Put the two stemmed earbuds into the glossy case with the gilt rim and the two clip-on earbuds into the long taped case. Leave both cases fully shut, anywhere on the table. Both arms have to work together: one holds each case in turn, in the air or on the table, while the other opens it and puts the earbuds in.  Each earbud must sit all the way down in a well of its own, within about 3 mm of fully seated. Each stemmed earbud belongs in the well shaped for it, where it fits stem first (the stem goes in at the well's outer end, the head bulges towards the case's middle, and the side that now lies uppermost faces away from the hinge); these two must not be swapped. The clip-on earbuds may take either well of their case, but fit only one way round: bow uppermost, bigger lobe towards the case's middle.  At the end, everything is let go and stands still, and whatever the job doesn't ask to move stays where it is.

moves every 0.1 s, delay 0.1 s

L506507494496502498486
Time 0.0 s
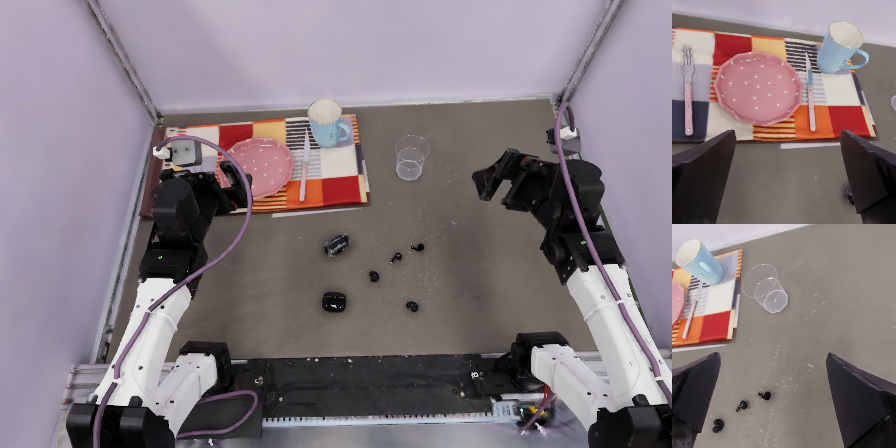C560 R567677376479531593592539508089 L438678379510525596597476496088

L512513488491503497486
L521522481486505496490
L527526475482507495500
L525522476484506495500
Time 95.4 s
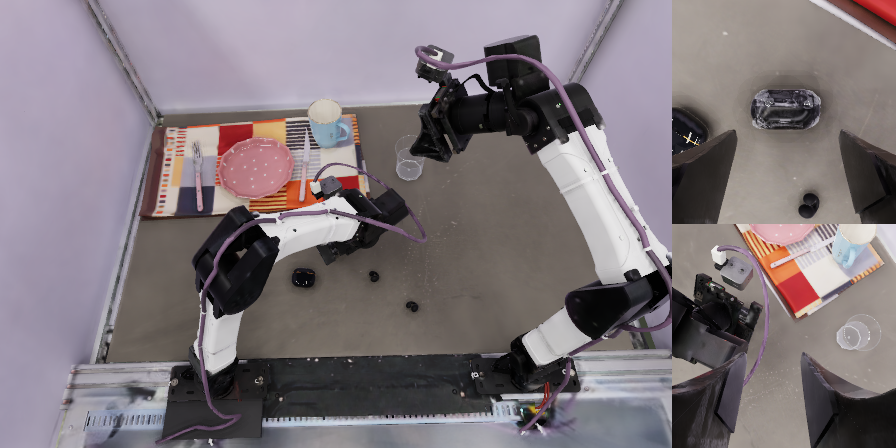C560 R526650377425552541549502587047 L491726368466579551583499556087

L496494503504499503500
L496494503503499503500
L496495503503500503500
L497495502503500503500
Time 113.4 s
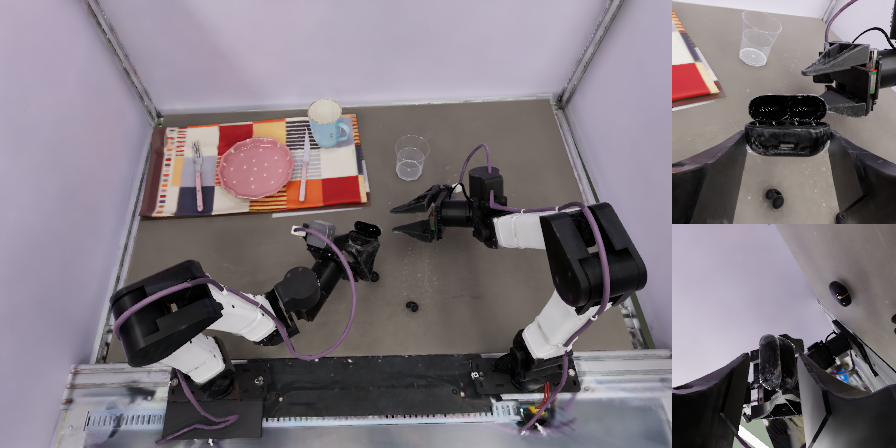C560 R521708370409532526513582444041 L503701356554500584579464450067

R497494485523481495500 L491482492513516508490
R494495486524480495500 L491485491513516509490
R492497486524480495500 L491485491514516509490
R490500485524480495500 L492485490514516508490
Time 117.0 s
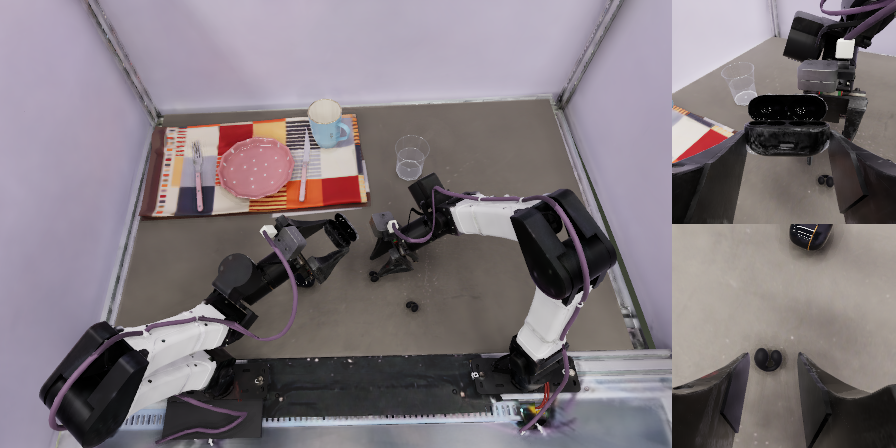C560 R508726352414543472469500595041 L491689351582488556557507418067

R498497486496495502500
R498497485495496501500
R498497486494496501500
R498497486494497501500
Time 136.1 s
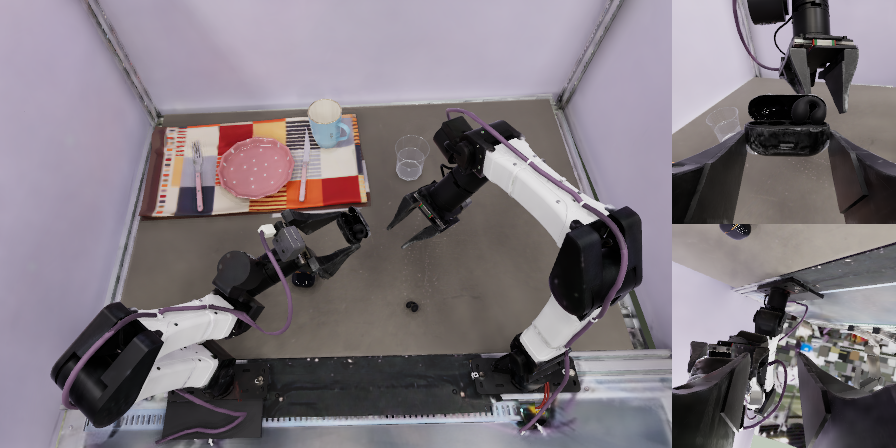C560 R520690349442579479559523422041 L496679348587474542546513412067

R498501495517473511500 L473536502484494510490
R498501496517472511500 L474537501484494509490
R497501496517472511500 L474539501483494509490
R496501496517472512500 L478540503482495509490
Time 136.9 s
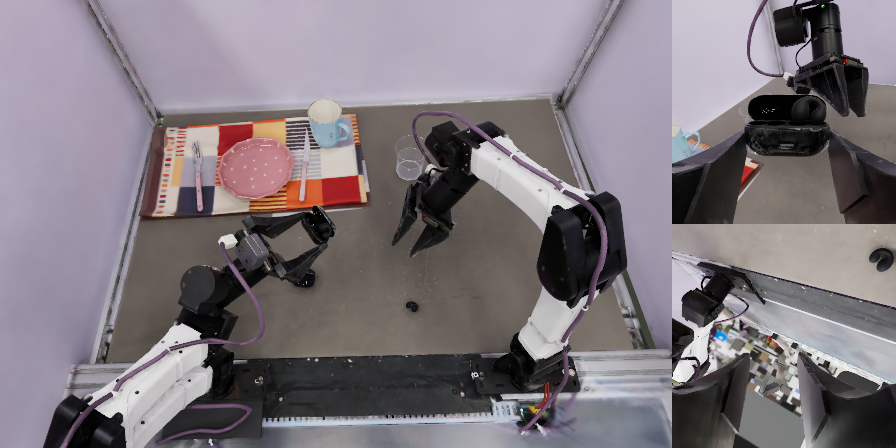C560 R522697348444578473582548469041 L481674346582472550555515418067

R493503493517471514500 L499540506483499507490
R493504493516471514500 L498538506484499507490
R493505494516472514500 L498537506484499506490
R493505493515472515500 L499534506485499506490
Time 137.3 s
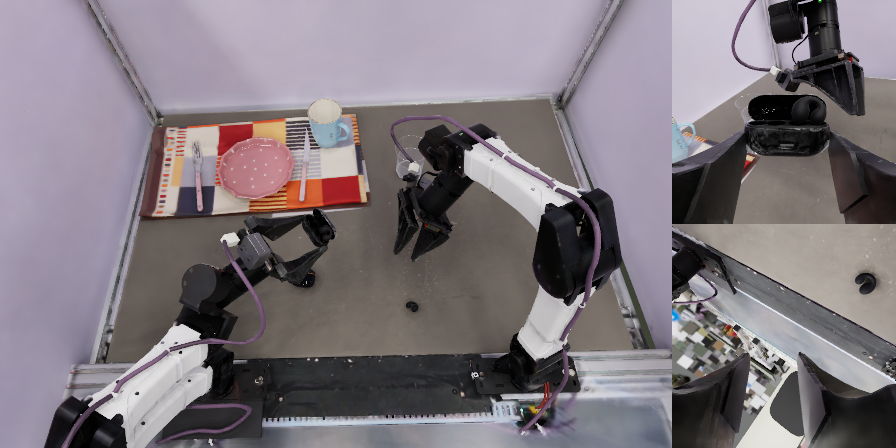C560 R523700346445578470582557496041 L481677346583476551555513417067

R493505493515472515500 L500528504488499505490
R493506491515472515500 L500519502492500504490
R493507490514472515500 L500512501495500502490
R494507489514472516500 L500506500
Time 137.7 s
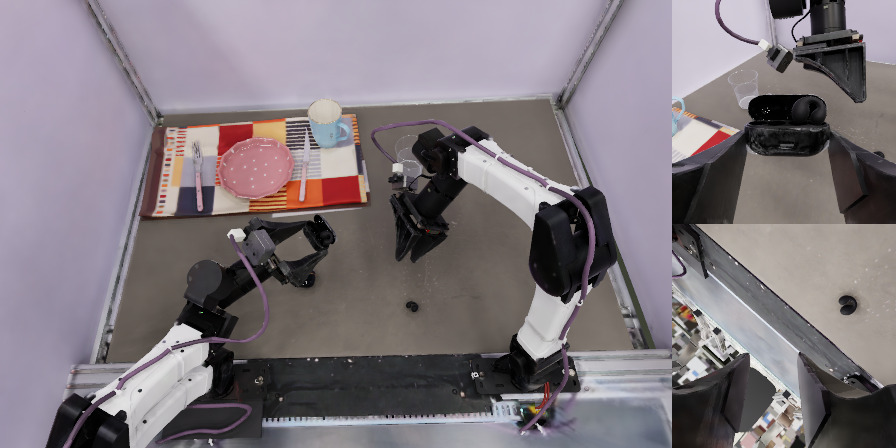C560 R523704346445577468574563524041 L481684347583485553555506417067

R494507490514472516500
R493507490513472516500
R492506490513472517500 L500497500
R492506490513472517500 L500497500
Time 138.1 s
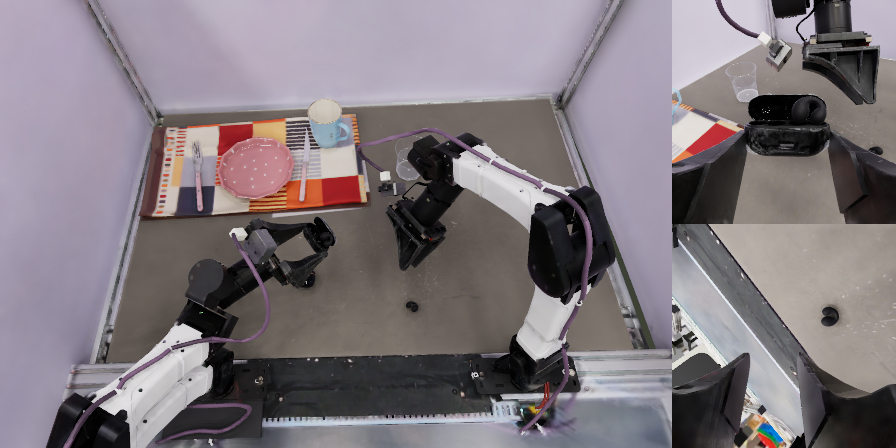C560 R524707344446577465560564549041 L481685347583487554555505416067

R493507489512473517500 L500497500
R493507489512473518500 L500497500
R492506489512473519500 L500497500
R492504489513473519500 L500497500
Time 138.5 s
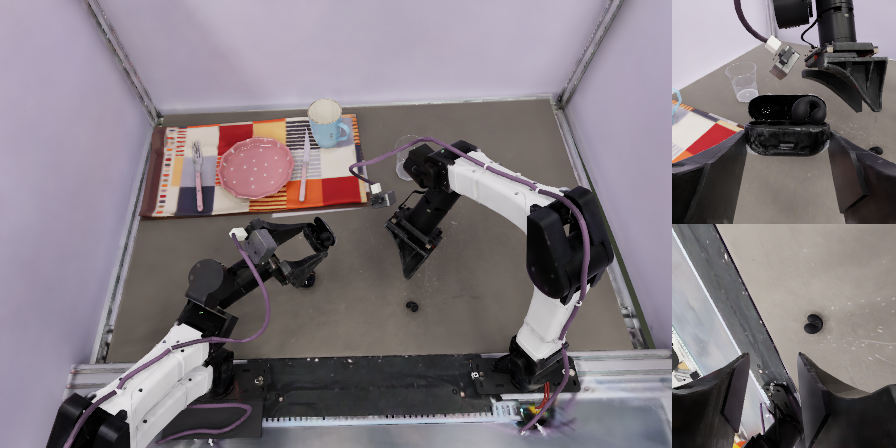C560 R525712342448576461540562568041 L481685347583487554555505416067

R491503489513473520500 L500497500
R490502489513473521500 L500497500
R490500489513473522500 L500497500
R490499489513473522500 L500497500
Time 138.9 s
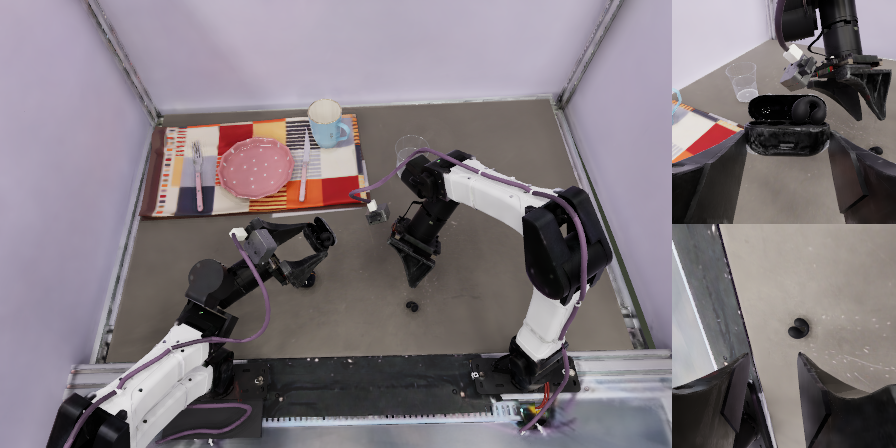C560 R526717340450575457516557581041 L481685347583487554555505416067

R490497489513473523500 L500497500
R490497489513473524500 L500497500
R490496488513474524500 L500498500
R489496488513474524500 L500497500
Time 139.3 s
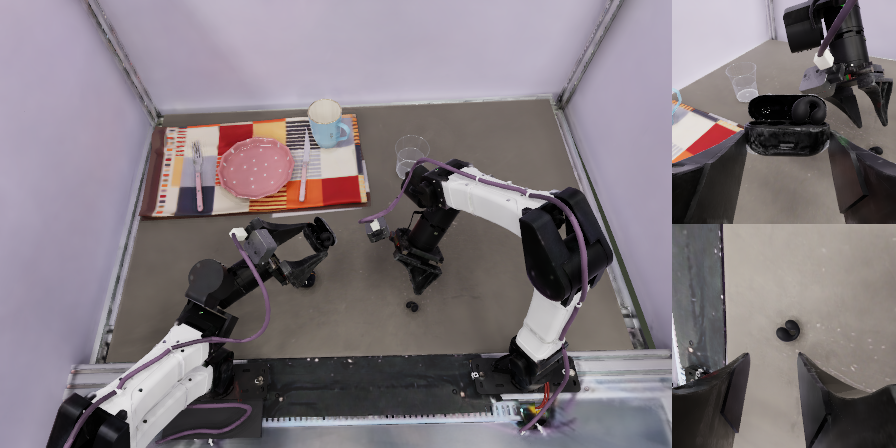C560 R527721338452574453490548587041 L481685347583487554555505416067

R489496488513474524500 L500498500
R488496489512474525500
R489497489512474525500
R489498489511474525500
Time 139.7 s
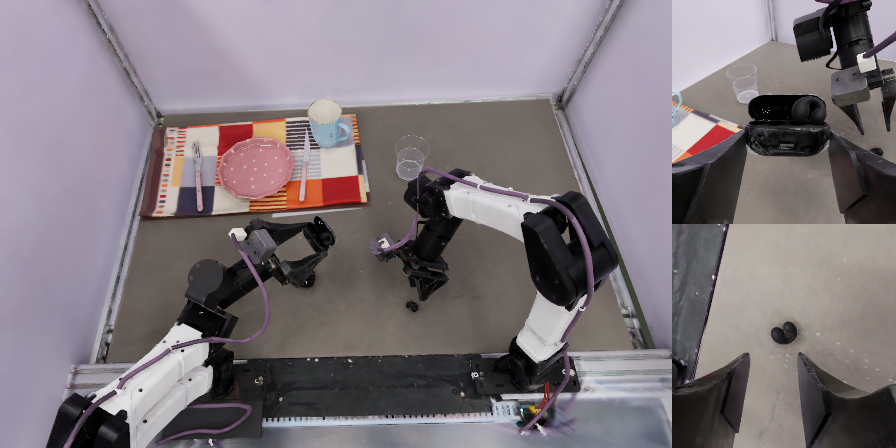C560 R528724335454573450467537587041 L481685347583486554555505417067

R489497489511476525500
R488493492508481521500
R488492493507484520500
R487491494507485519500
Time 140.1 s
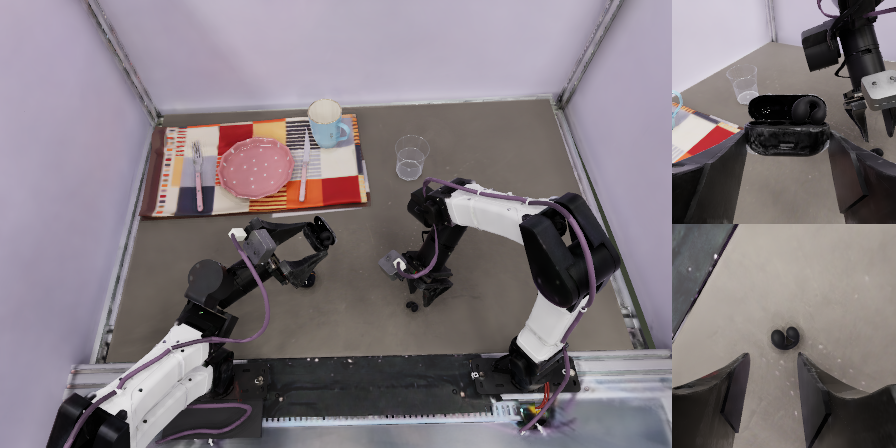C560 R530728333456572447442522578041 L481685347583486554555505417067

R489493491506485519500
R489491492504489517500
R489490493504489517500
R489490494504490516500
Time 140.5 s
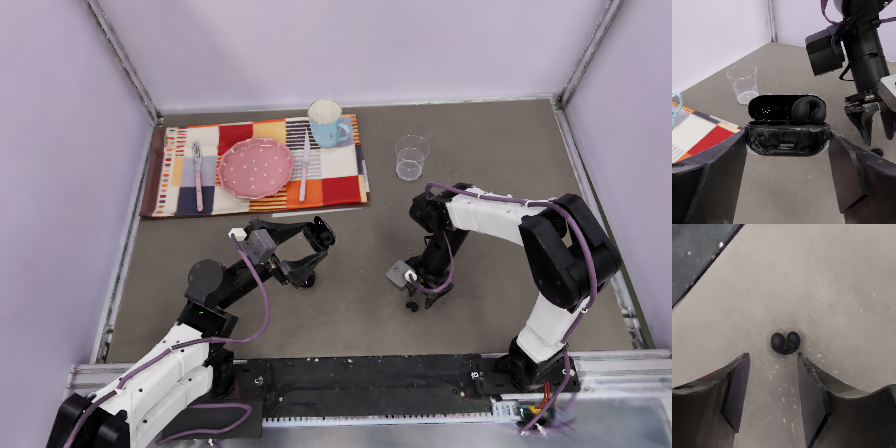C560 R530730332457571445430512571041 L481685347583486554555505417067

R489489495502493514500
R489488495501496512500
R488486496500498511500
R488486496499499509500
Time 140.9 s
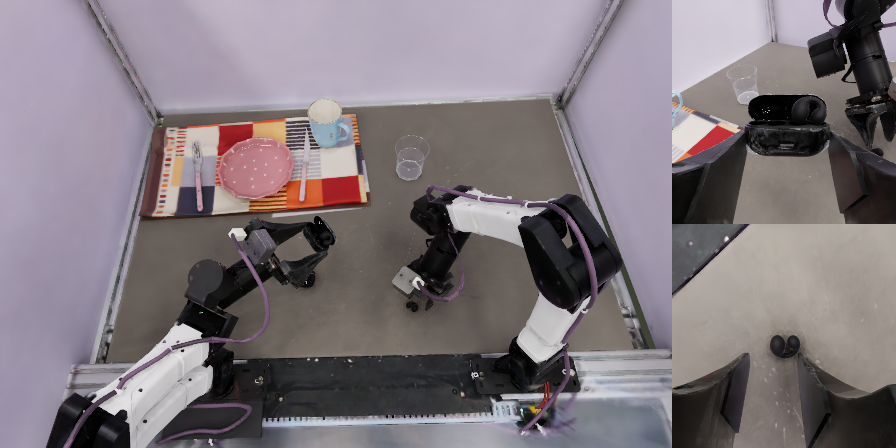C560 R530730331457571444425506565041 L481685347583486554555505417067

R488486496498500509500
R488486496498501508500
R490486496498501508500
R492489496498501506500
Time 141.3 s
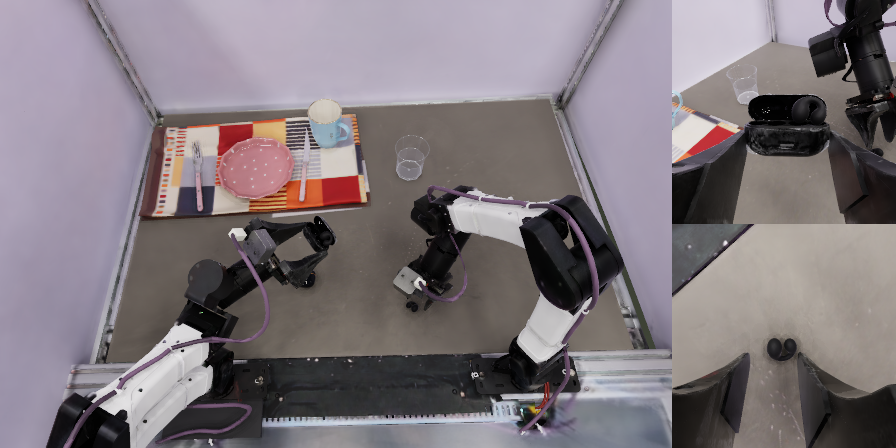C560 R529729331455569444424502565041 L481685347583486554555505417067

R495493497497501503500
R498497497
hold
hold
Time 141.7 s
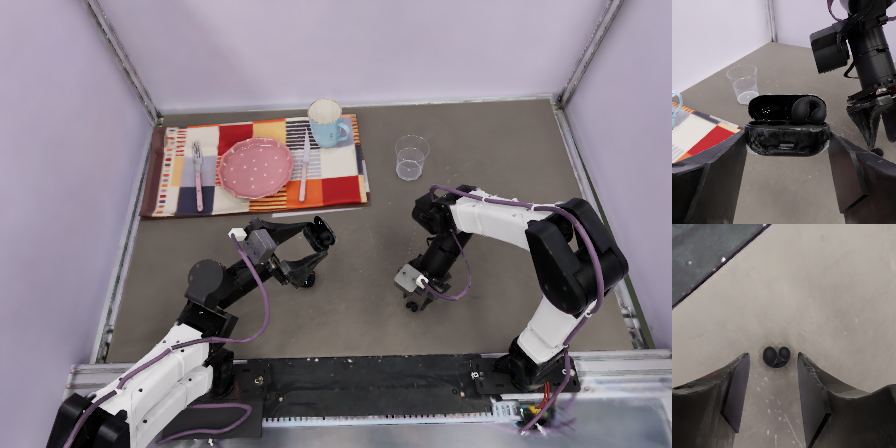C560 R527727330451566444424500565041 L481685347583486554555505417067

hold
R500502502
R500502501
R501503500
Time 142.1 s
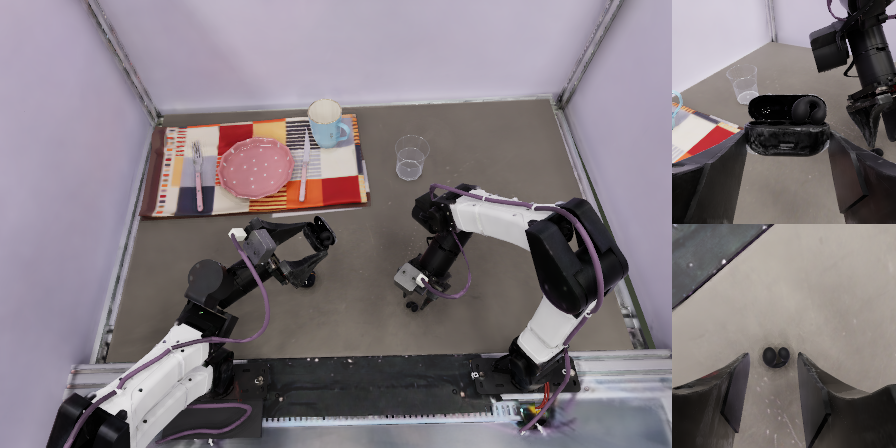C560 R527726330451566443424500565041 L481685347583486554555505417067

R501503500
R501502500
R501502500
hold
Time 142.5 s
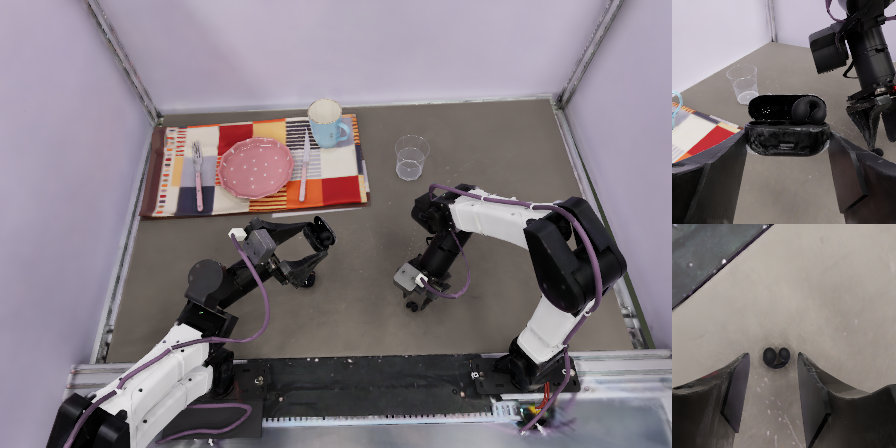C560 R527727330451566443424501565041 L481685347583486554555505417067

hold
R501504502
R501507504
R501512505
R500514505
R500513506
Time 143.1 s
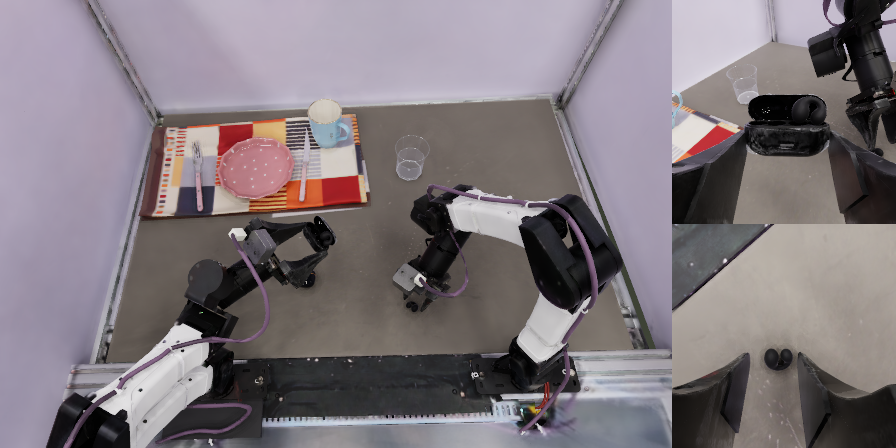C560 R527728330452565442424503565041 L481685347583486554555505417067

R500512504503500501500
R501512502503499501500
R502514500
R502513499
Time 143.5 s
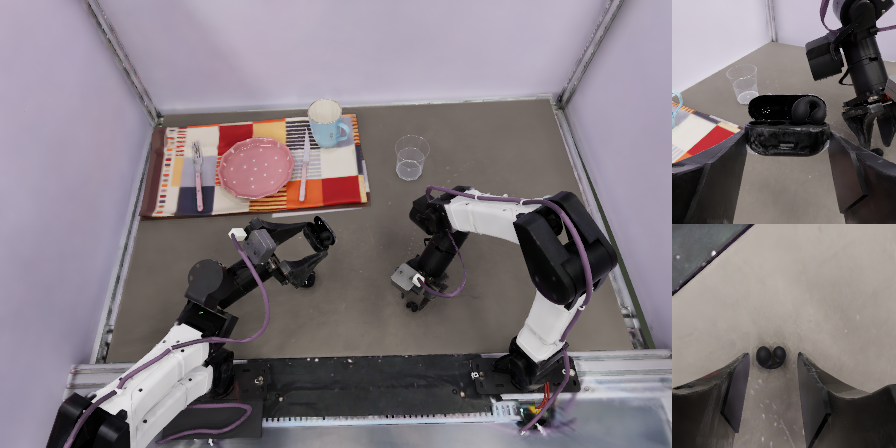C560 R526730331451566443425501566041 L481685347583486554555505417067

R503514498
R502513499
R503511498
R503509499
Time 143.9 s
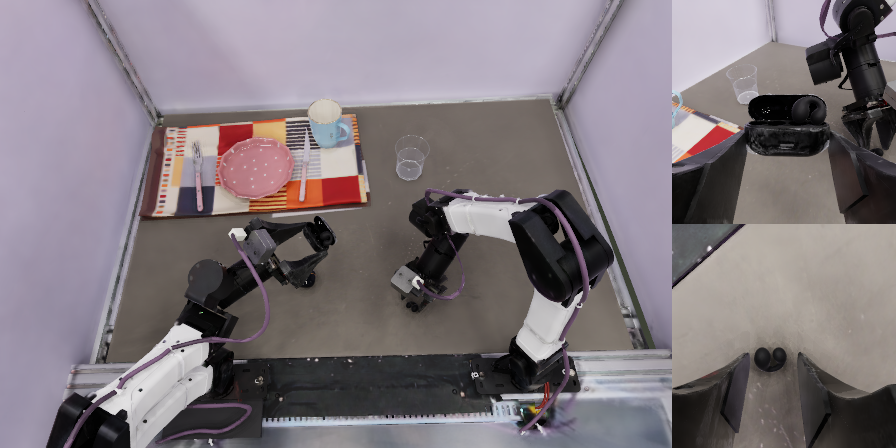C560 R526733331451566443425501566041 L481685347583486554555505417067

R503507498
R503506498
R503506498
R503505498
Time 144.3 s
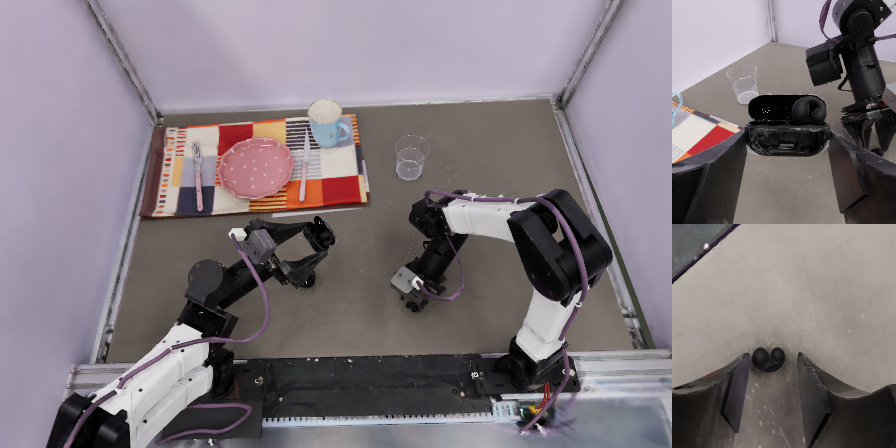C560 R526734331451566443425501566041 L481685347583486554555505417067

R503505498
R502503499
R502502500
hold
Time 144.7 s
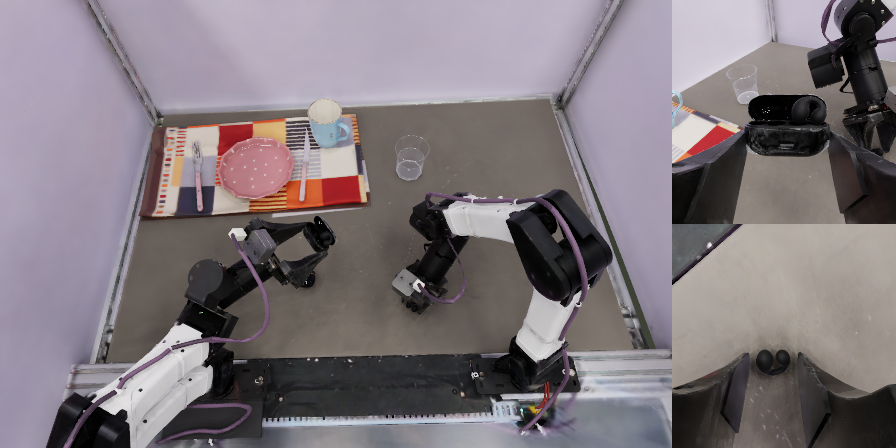C560 R527735330451566443424501565041 L481685347583486554555505417067

hold
hold
hold
hold
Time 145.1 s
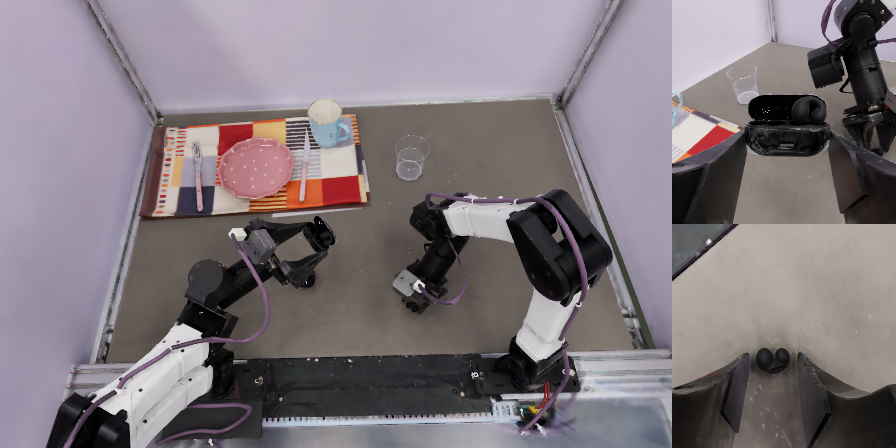C560 R527735331451566443424500565041 L481685347583486554555505417067

R500500500500501500479
R500500500500501500479
R500499500500501500485
R499499500500500500495
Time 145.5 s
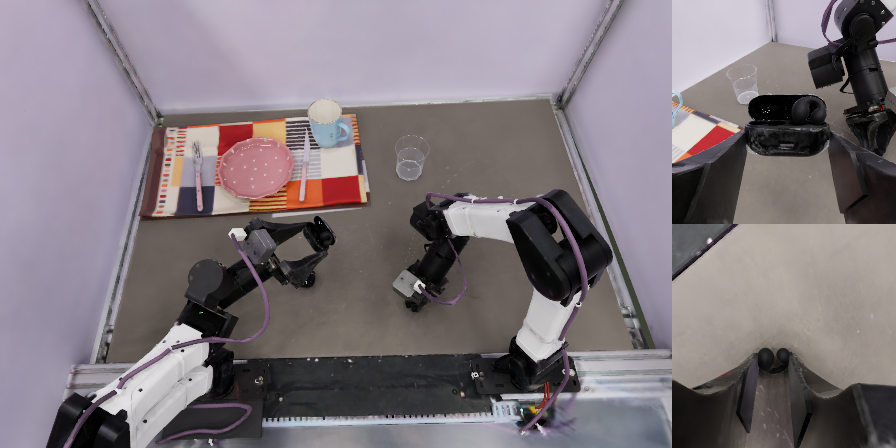C560 R527735331452566443424501565026 L481685347583486554555505417067

R499499500500500500495
R499499500500500500495
R499499500500500500505
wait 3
R500492501
R500485501
R499472503501502499500
R497460506502504498500
R495450512504508496500
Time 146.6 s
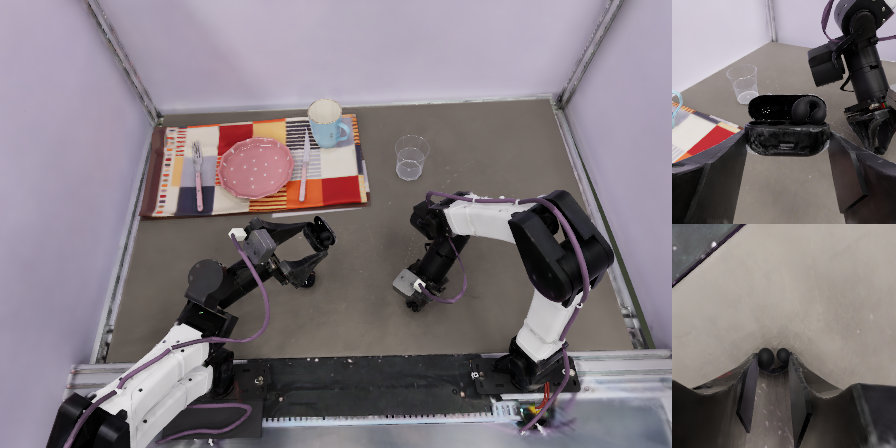C560 R527733331452567443424501566026 L481685347583486554555505417067

R495448514504512493500
R497456510503512492500
R497459509502514491500
R496459509502517491500
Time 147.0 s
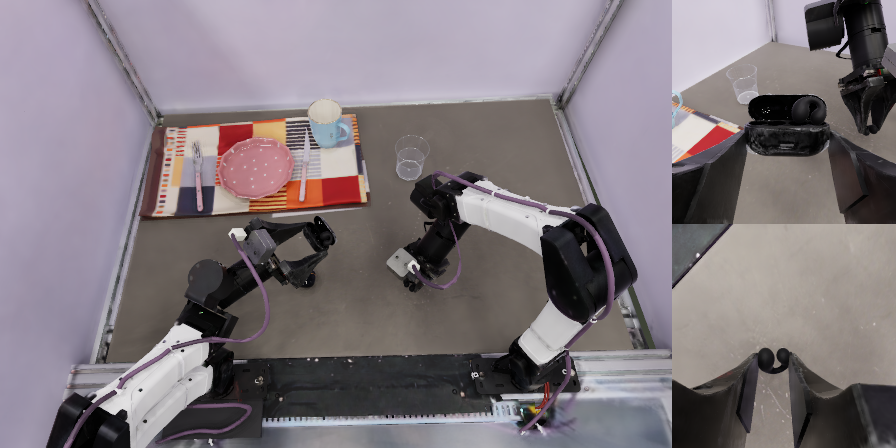C560 R525719337448572453432498573026 L481685347583486554555505417067

R496462510502516492500
R495458513504518494500 L506501500500502500490
R495457514504519494500 L512502500500504500490
R495462512504517495500 L514501499500504500490
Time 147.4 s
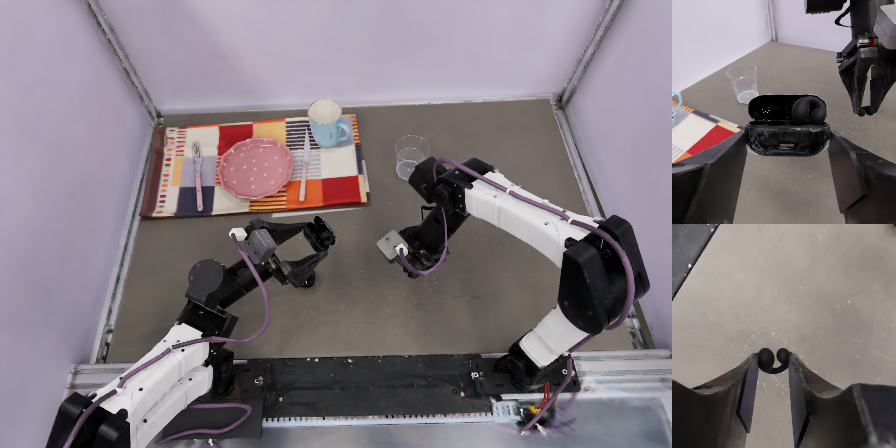C560 R524709340447576462442499581026 L481685347583486554555505417067

R494459514504518497500 L521498498502507499490
R494458515504520498500 L527491496505509498490
R495463513504518498500 L525486499506508497490
R493459515504519500500 L528484500507509496490
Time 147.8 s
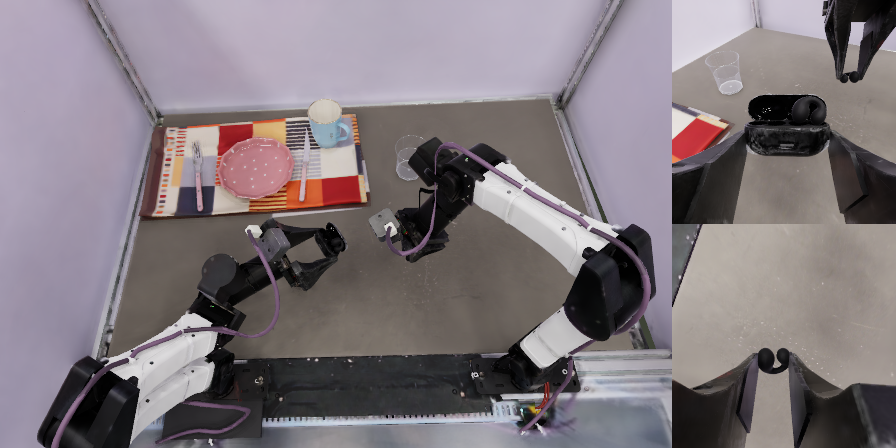C560 R522699345444579474457499590026 L486690347587492549550502413067

R492457515504520501500 L530480501508509495490
R493462514504518502500 L526474500510508494490
R490462514504518503500 L529477499509509494490
R489465512504518504500 L527477498509509494490
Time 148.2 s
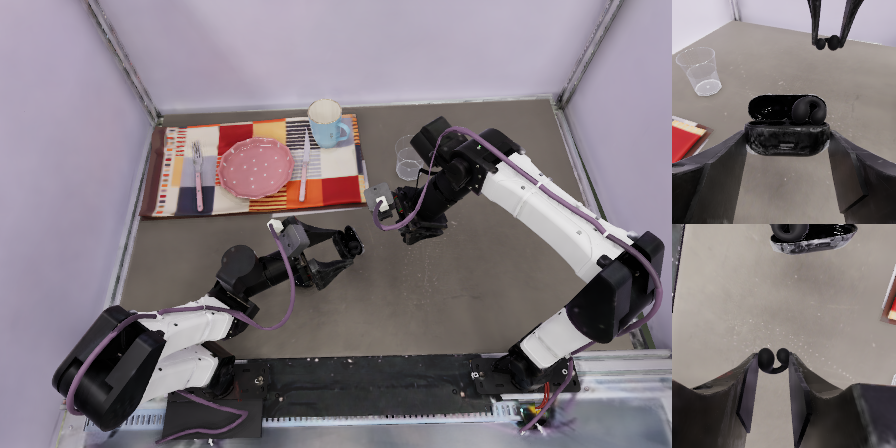C560 R521688350441580488476496597026 L494694348591494542542500409067

R487465513505516504500 L528480498508509494490
R484472510505512504500 L527481497507510495490
R482480507505508504500 L524480497507509495490
R481487505504506504500 L523481497507509495490
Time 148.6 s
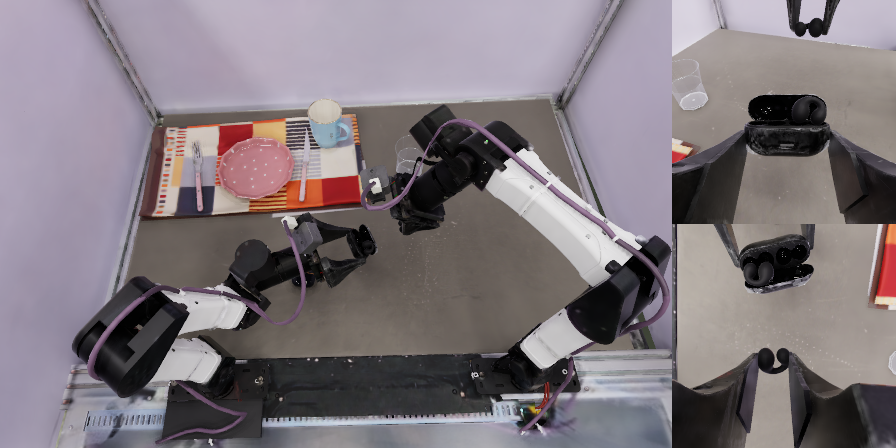C560 R519681352440580497489496599026 L501694349593493535535501406067

R481489506505504504500 L520483496506508495490
R482489508505503504500 L518485496505507496490
R483490509506502504500 L516485495505506496490
R482491509505502504500 L516484496505506496490
